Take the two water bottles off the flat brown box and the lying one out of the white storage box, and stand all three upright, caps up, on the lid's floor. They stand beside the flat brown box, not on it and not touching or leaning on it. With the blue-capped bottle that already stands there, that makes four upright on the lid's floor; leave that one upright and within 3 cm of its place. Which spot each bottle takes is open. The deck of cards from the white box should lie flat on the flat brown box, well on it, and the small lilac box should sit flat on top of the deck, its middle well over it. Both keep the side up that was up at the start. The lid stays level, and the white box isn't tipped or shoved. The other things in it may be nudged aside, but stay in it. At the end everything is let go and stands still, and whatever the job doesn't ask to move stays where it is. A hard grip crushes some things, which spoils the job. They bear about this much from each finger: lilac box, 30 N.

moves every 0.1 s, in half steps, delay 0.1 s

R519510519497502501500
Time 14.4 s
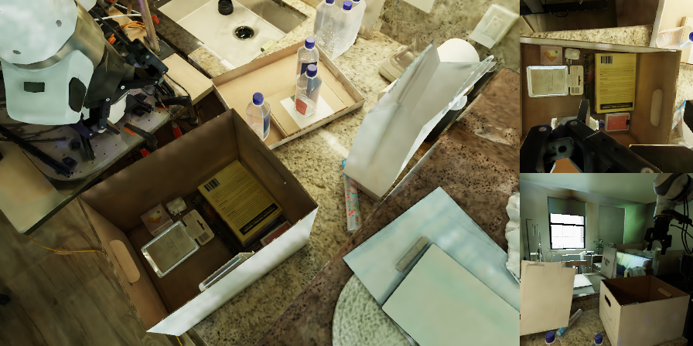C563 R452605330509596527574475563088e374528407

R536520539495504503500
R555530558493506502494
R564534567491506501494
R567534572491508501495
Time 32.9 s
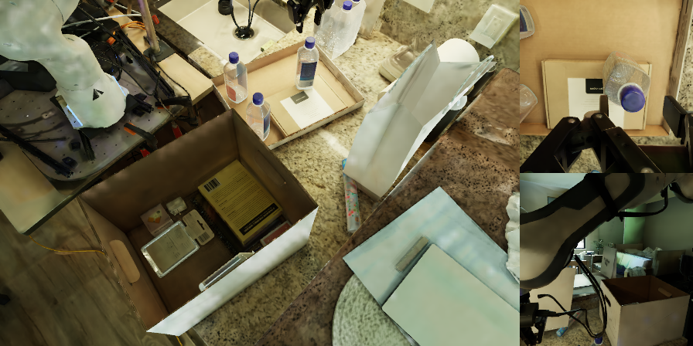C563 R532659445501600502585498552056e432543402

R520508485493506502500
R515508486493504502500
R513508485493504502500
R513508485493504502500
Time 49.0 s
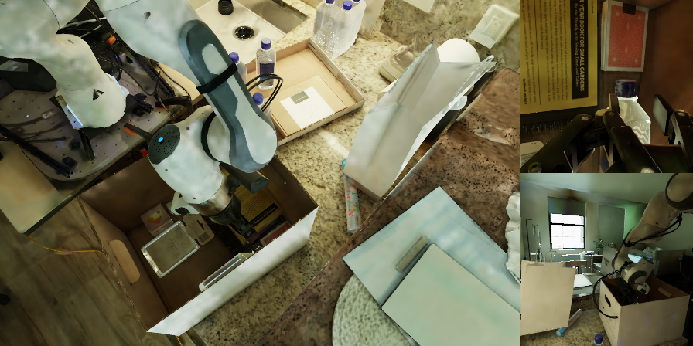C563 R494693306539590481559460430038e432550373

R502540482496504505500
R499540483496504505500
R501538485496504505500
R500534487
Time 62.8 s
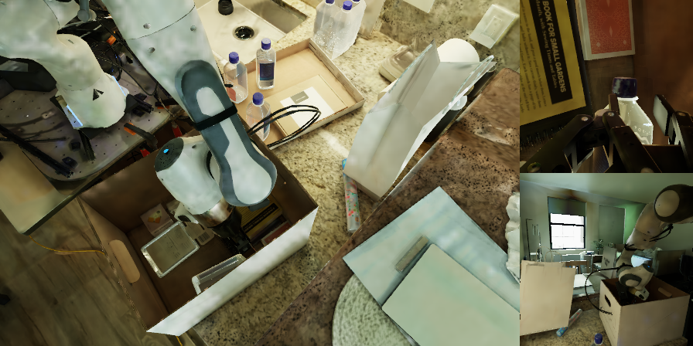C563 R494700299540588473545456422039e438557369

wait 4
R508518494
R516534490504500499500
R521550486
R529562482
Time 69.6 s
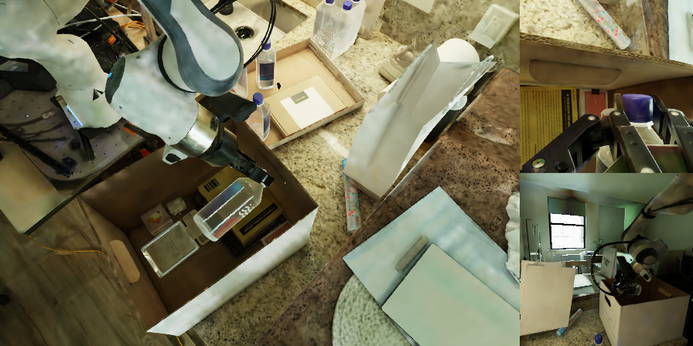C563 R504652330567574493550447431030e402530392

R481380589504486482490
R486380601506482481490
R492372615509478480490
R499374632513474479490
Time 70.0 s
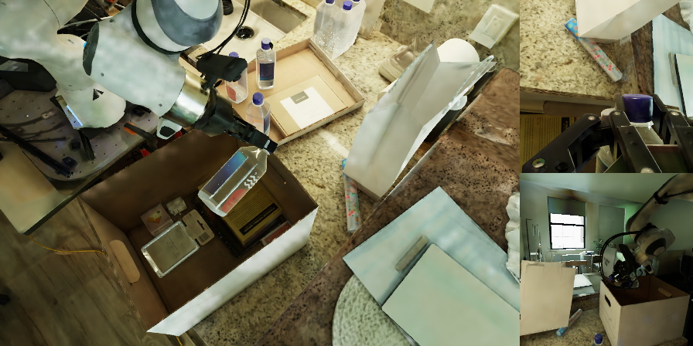C563 R505636341574567501551445434030e388528400

R501380644516472478490
R501408637518474483490
R501434625519476487490
R503452613518476491490
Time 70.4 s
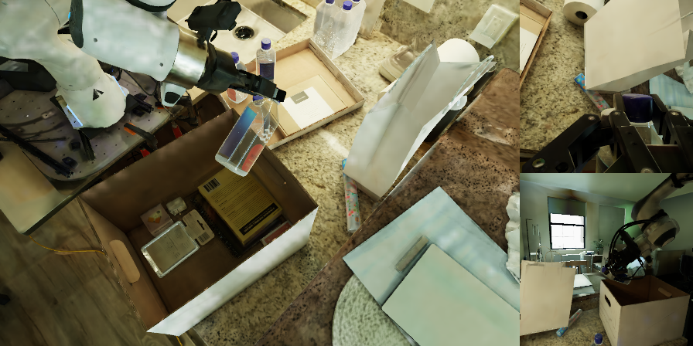C563 R509623358579559517555445436030e377528406

R500468584513482494490
R505478580514482496490
R510484585518482496490
R517484594520478496490
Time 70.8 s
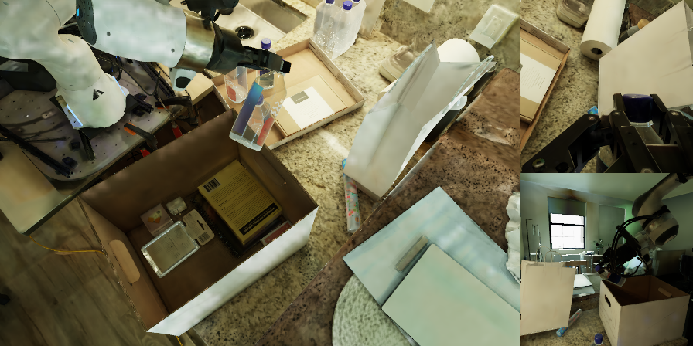C563 R511619373578554532561449439030e375528406

R515486575516484497490
R522492573518484496490
R530494575522482497490
R538498584525480495490
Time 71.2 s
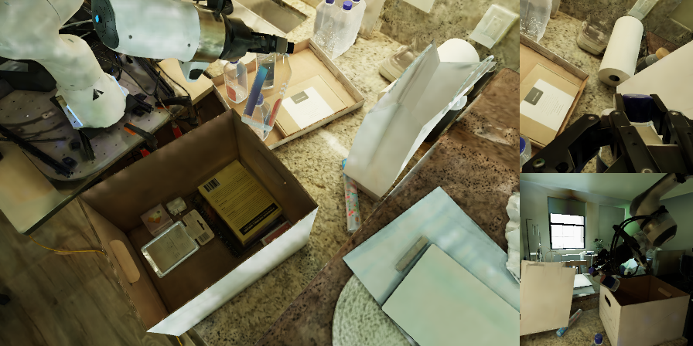C563 R513618385574550546567454441030e376528405

R532498561518486496490
R534500562518484496490
R536498569519482494490
R541498581521478492490
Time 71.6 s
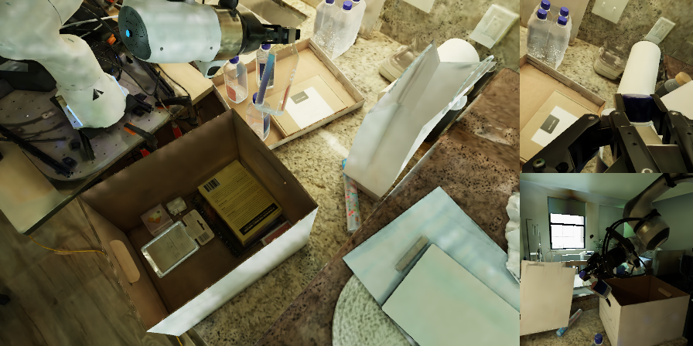C563 R517619395569545556572460443029e382527403

R535498560517484493490
R536500562517484493490
R538500569519482494490
R541500581521478492490
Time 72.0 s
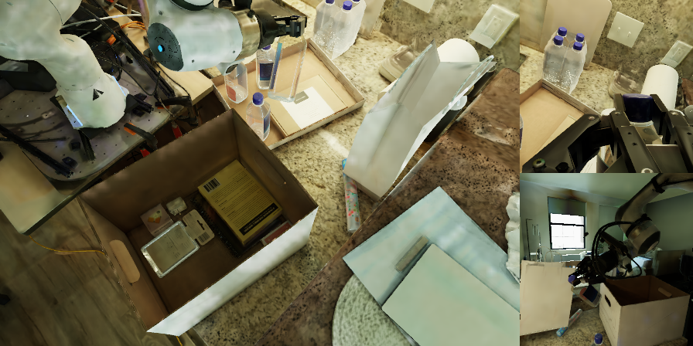C563 R521620406564538567577465447029e390528400

R536498562517484493490
R538502565517484493490
R539502574519480494490
R540502585521478492490
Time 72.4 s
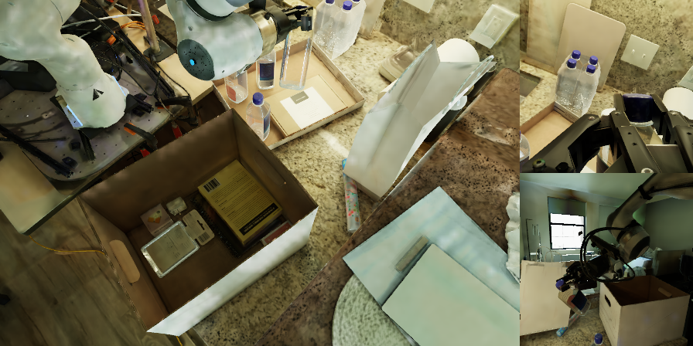C563 R525621416556530577582470452029e399529398

R541508592525474495490
R543514594527472496490
R540516585525474495490
R536522581524470497490
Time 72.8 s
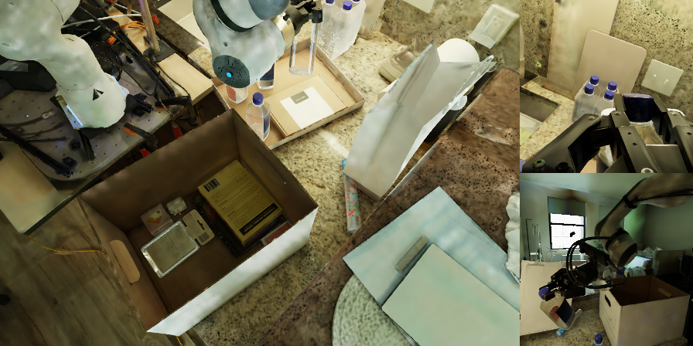C563 R528623429545520587588475460029e411532395

R533526585526468498490
R526520568520472498490
R519532569518466502490
R512538571520460502490
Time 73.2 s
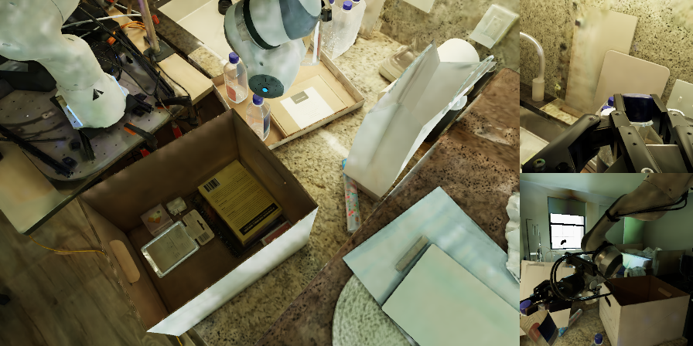C563 R531629441530508595594481472029e427541392

R504546571523454508490
R500556570524450510490
R495566561523448514490
R491570554520448515490
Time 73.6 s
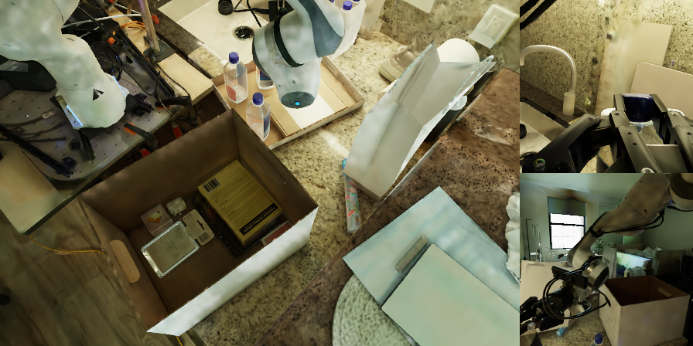C563 R529637451507497600599487493029e442553390

R490570549520448517490
R489566545518446516490
R489568545518446516490
R489570545518446516490
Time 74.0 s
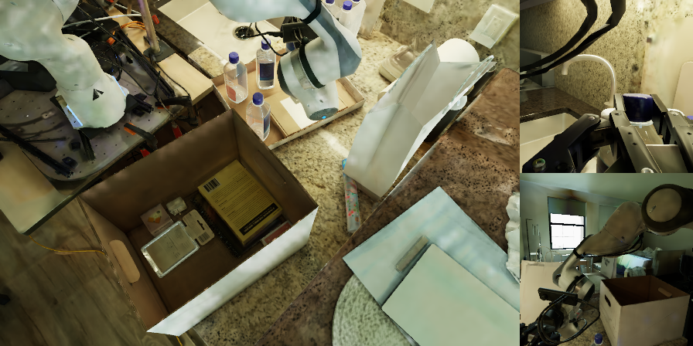C563 R525648457485488598599495514029e454569389

R498548533513460511490
R504552527510468508490
R506554519507474504490
R508548513505478504490
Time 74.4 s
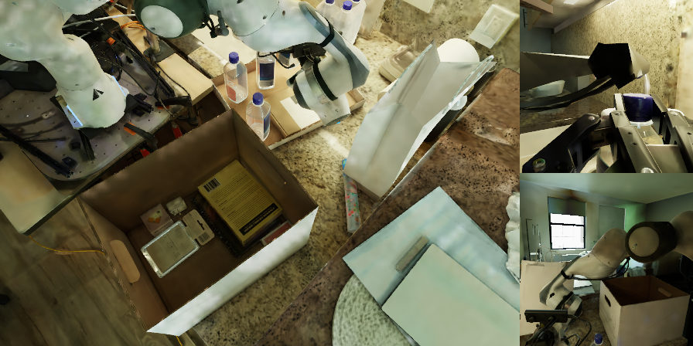C563 R522660462468480593595500533029e462589390

R509546511506484502490
R510540509504488501490
R510532508502490501490
R513522506500492500490
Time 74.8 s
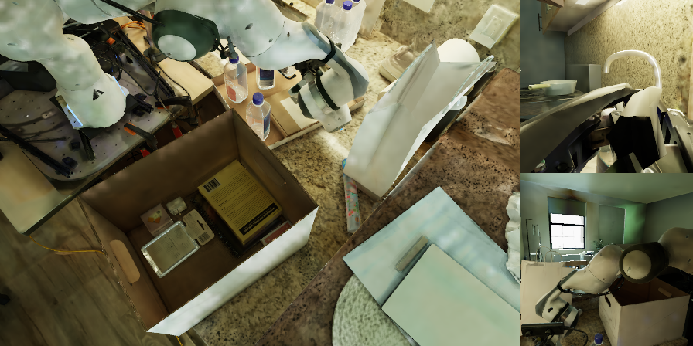C563 R521669462463477590592501539029e465602391

R513512506501494498490
R513504506
R512500508
R510500508
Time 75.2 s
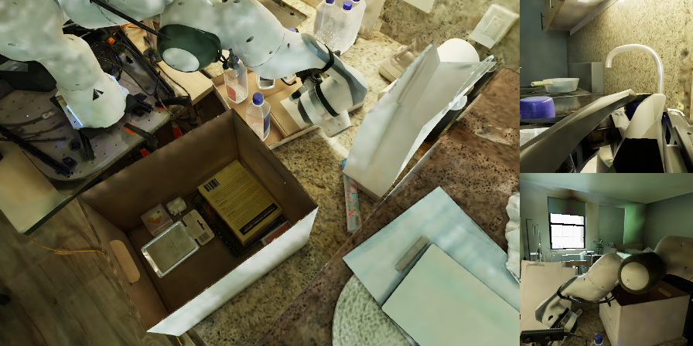C563 R521675462462477589592501540029e465608391

R510504509
R510510509
R510510509
R509510511
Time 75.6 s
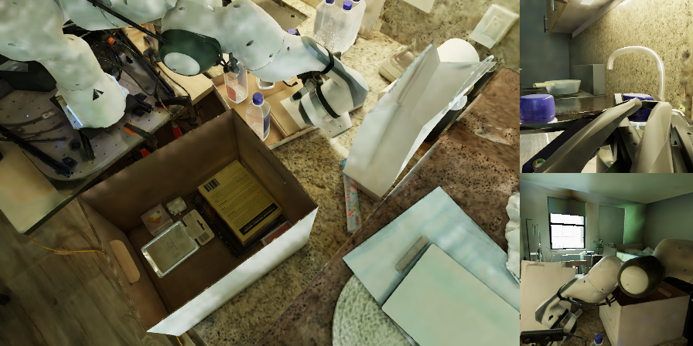C563 R522675462461475588591500541029e465611391

R509510511
R509510511
R508510513
R508510513
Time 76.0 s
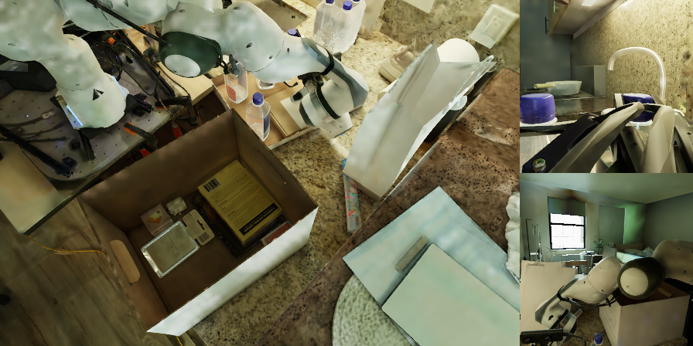C563 R522675462460475588591500541029e465612391

R508510513
R506510513
R506510513
R506510513494500498524
R506510513494500498524
R506510513494500498524
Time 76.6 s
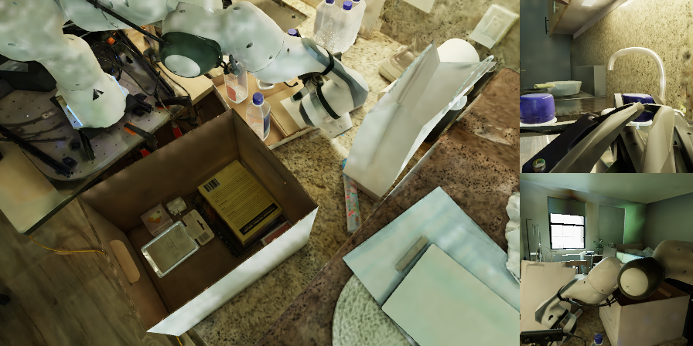C563 R521675462460475588591501541034e465612391

R511504512495500496516
R513496511497500497507
R512490508
R509492505
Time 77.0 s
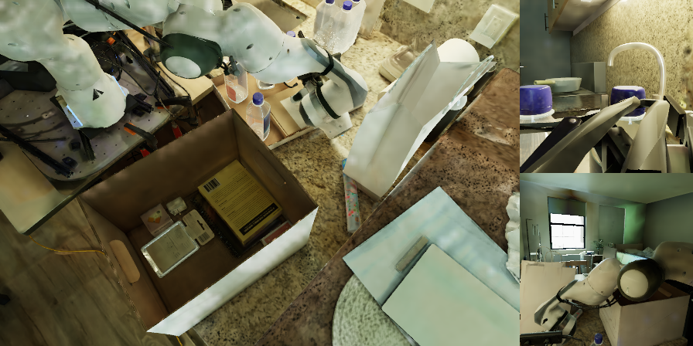C563 R522677463460476589591500541054e465613391

R504496501
hold
hold
hold
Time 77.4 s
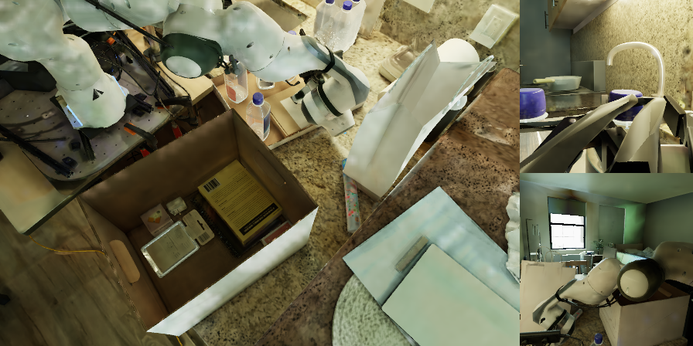C563 R523676463460477589591500542054e465613392

hold
R504472487
R508444475
R496410454491508497500
R479384436482514492500
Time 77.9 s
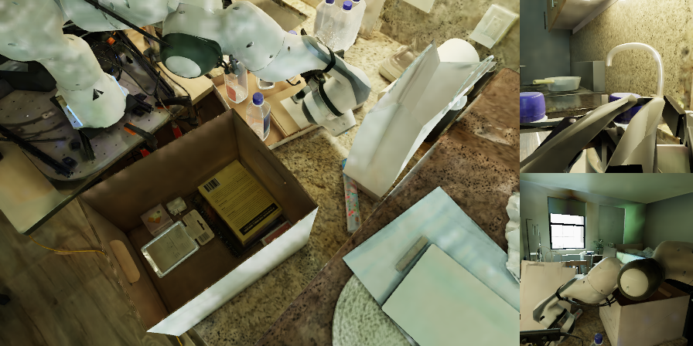C563 R524674462460478589591500541054e465610391

R450380427470522490500
R424388424459528484500
R399398429453532482500
R372412435452534486500
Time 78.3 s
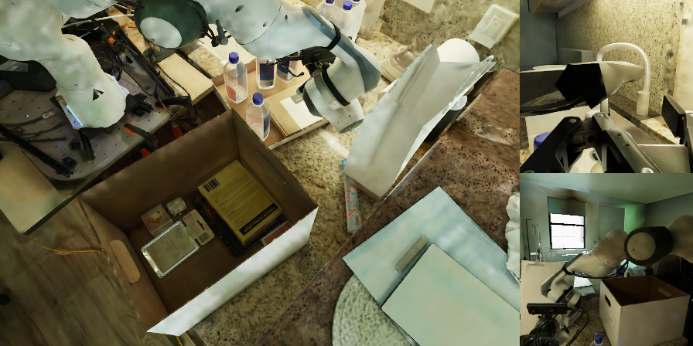C563 R527658451468492594595498532054e460586387

R368452461468524496500
R351468466471526499500
R358470464468530494500
R378448449463534486500
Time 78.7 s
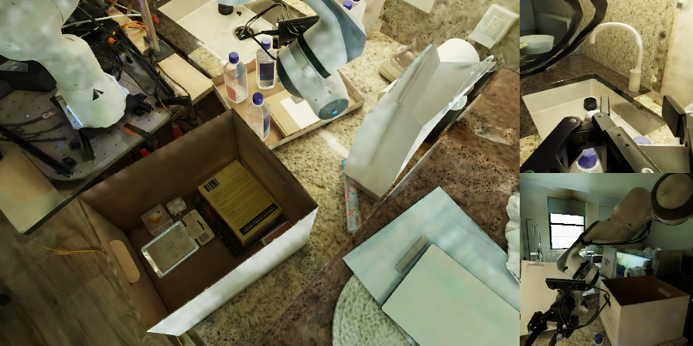C563 R516648443479513597598499521054e444556388

R390420437458534480500
R400412431457532477500
R405418431459530478500
R417436445468526483500
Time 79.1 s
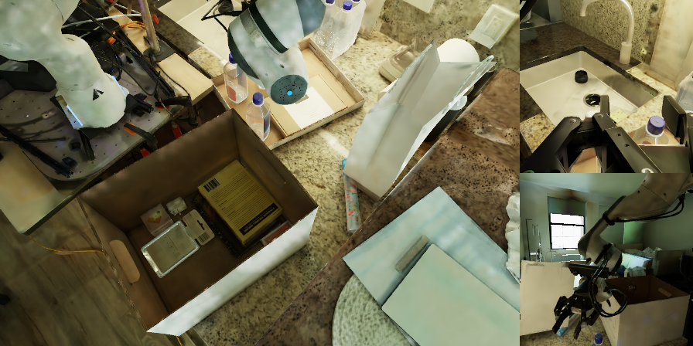C563 R503639432497536593600493506054e420537393

R427452440470524484500
R435464430469524486500
R443472431473522487500
R452476423473520487500
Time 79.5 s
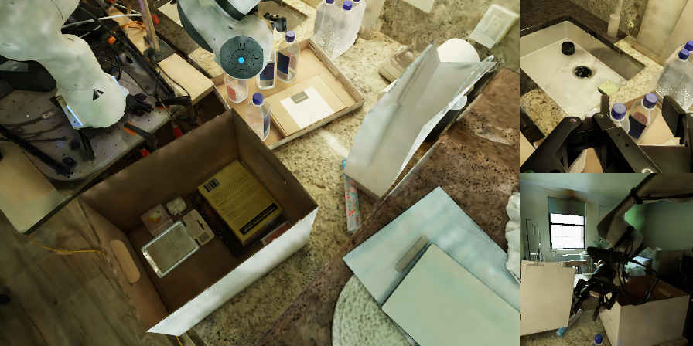C563 R497634424508549587599487498054e401529397

R458482417473518485500
R462488410473518485500
R469490435482514490500
R473498434484510491494
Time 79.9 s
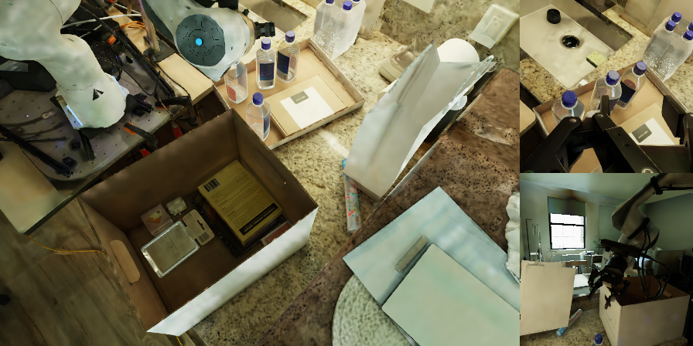C563 R493632409520561576597479491054e388527399

R479506428482510490494
R486512415480510489495
R485510432485506489500
R487512430485504489500
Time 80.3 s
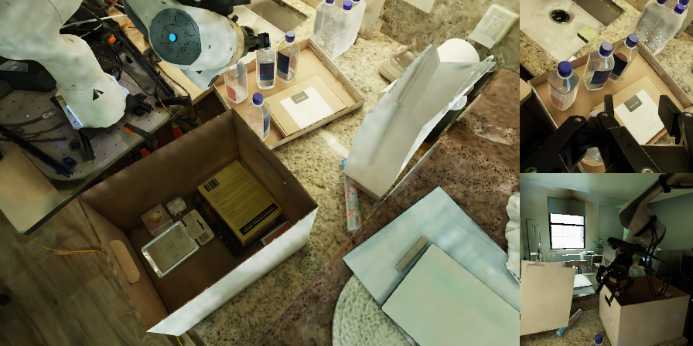C563 R493633399526567570596475488048e385527400

R491518425485504487500
R494522416484504486500
R493520430487502489500
R494524429487500489495
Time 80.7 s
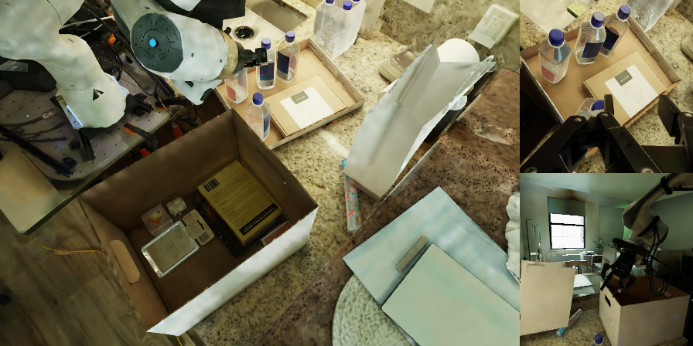C563 R494635387532571562594470487047e384527399

R498528423485500489495
R503532413485500489500
R503526427488500492500
R504526423486500491500
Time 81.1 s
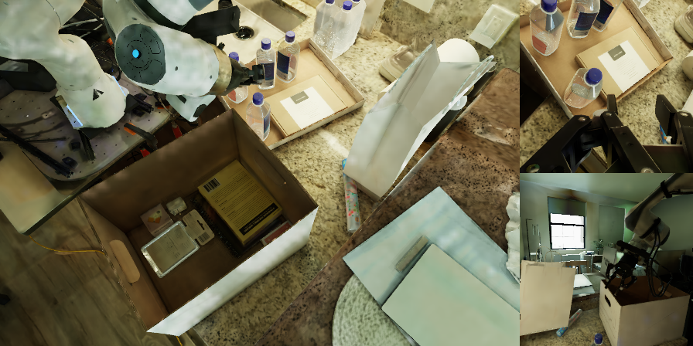C563 R494638376536575556593465487042e386527398

R506528418484500491500
R507530408482500490500
R506526424488500492500
R505528422488500492494
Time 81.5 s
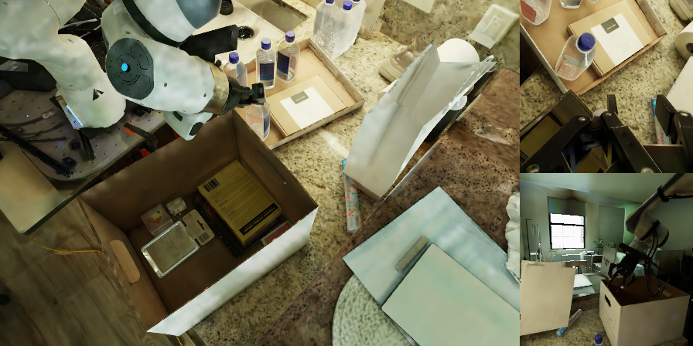C563 R495641364541578548591460487042e389528396

R507530416486500491494
R509532408483500488500
R508526425487500489500
R510528423487500489500
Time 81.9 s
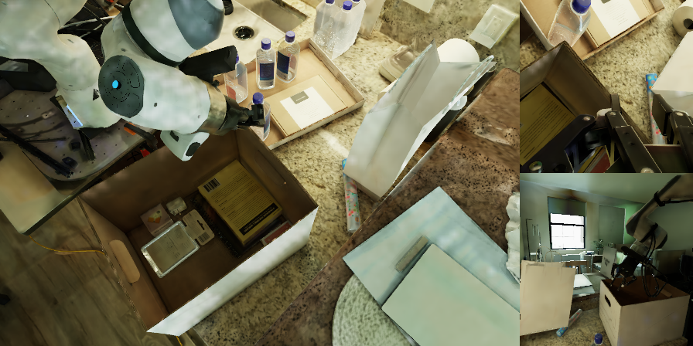C563 R496645352544580541589457489036e393528393

R512530418487502489500
R513532410485502489500
R512530426489502490500
R512538426487500489493
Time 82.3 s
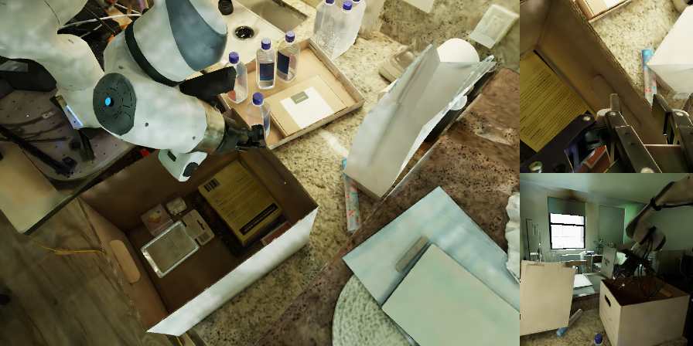C563 R497648340547582533588453491036e397529390

R513544422485500489493
R513552416482500490494
R509544429486498491500
R508554431487496494500
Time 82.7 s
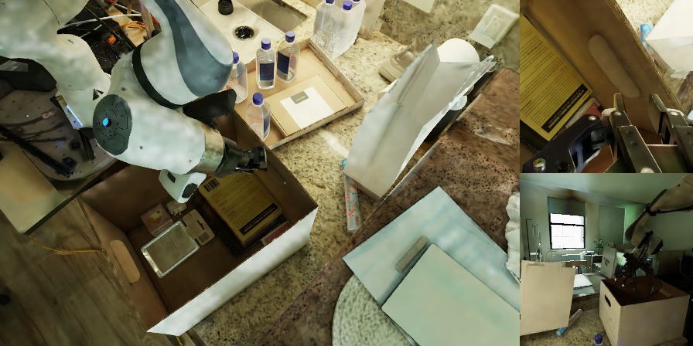C563 R498653330550582526586450494029e403531386

R510562432485496493500
R510572425483496494500
R507562439485496495500
R507570446486494498500
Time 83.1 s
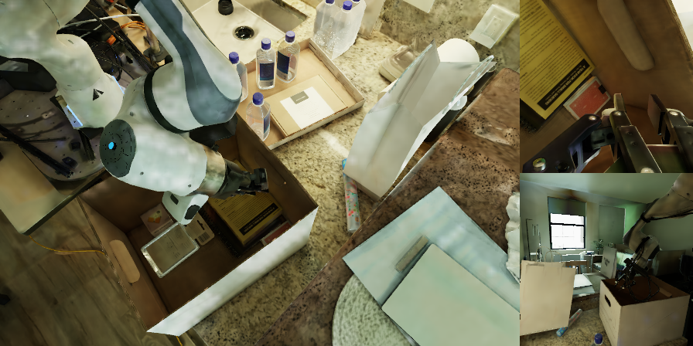C563 R499661321551583521585448499028e410534381

R507576447486492498500
R507586446484492499500
R506574456486492498500
R506582462487492500500
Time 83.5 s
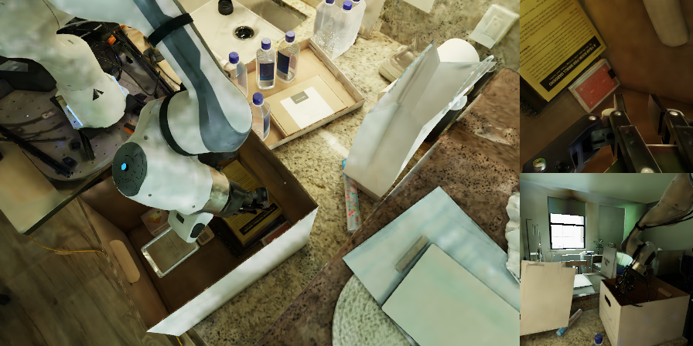C563 R500671314550585516586449504028e418539377

R507586466487490502500
R505594466485488501500
R505580472487490500500
R504584474489490503500
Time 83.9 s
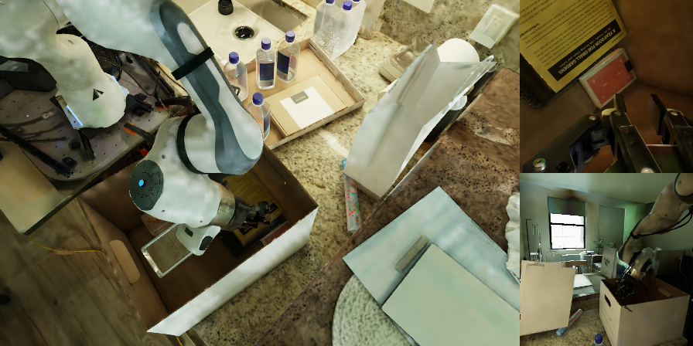C563 R500685310547587513587452512028e426546372

R504580476489490503500
R503576478489490503500
R502570480489492501500
R502560482492492499500
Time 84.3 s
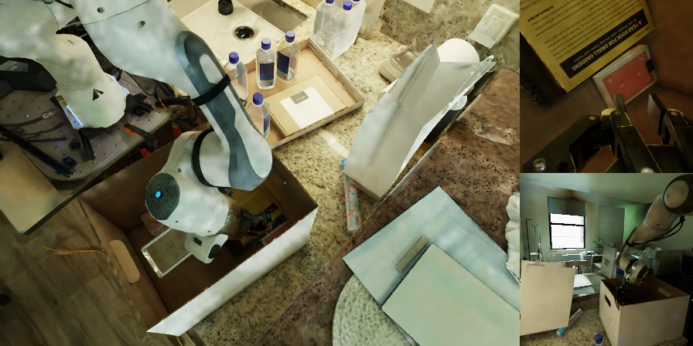C563 R500694309544589512588455517028e431551368

R500548481492494499500
R500540481492494499500
R499532483494496498500
R500528487494496498500
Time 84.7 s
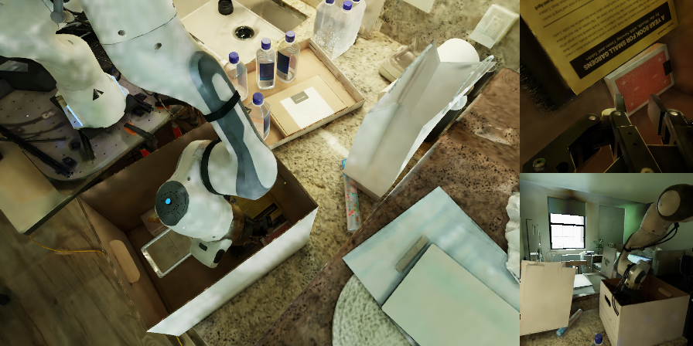C563 R501701307542590510588457521028e435556366

R498526487494496498500
R498524487494496498500
R497524489494496498500
R497520489495496496500
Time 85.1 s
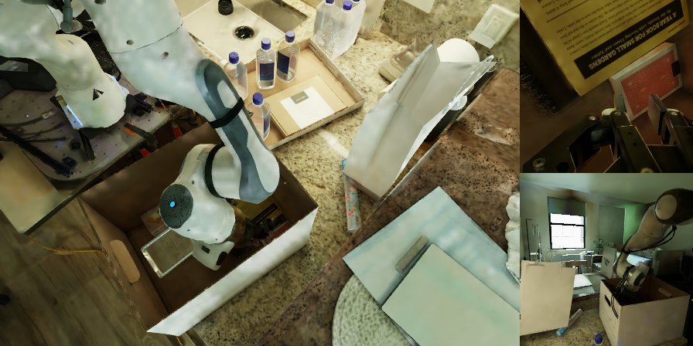C563 R501704307541591510588458522028e436558365

R497514491
R497510491
R497506491
R496504492
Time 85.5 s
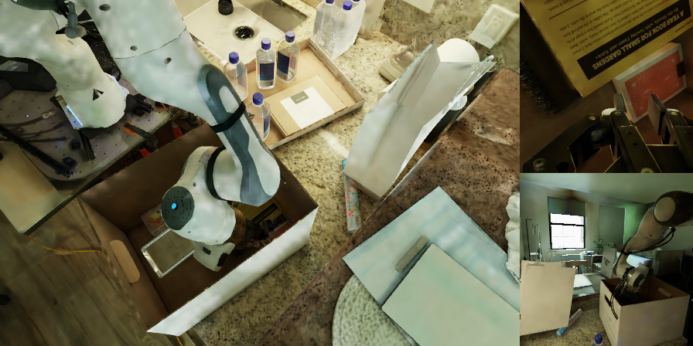C563 R501706307541591510588458523028e437559364

R496504492
R496504494
R497504497
hold
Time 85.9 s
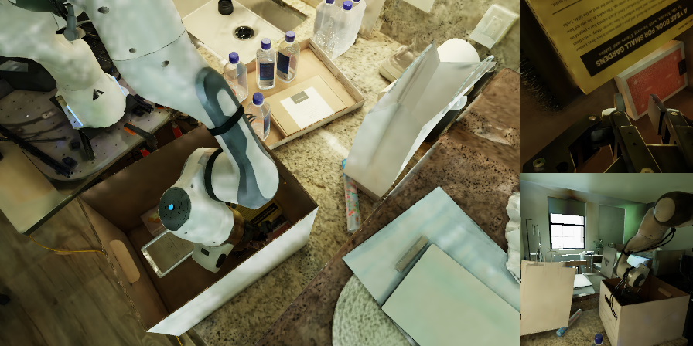C563 R500706306542590509587457524028e437559364

hold
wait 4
R505510497
R512526496
R516534497
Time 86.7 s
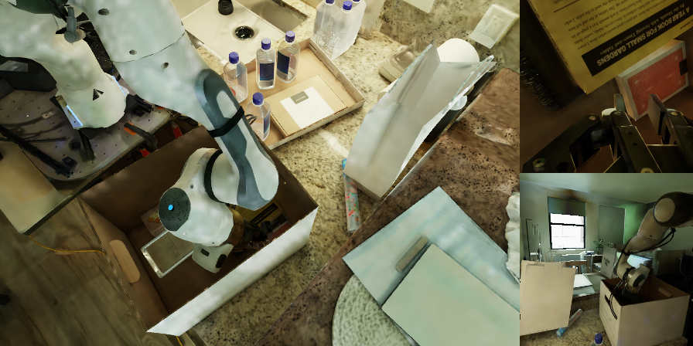C563 R501707306543590509587457524028e437560363

R517538499
R515536499
R515532499
R516528497
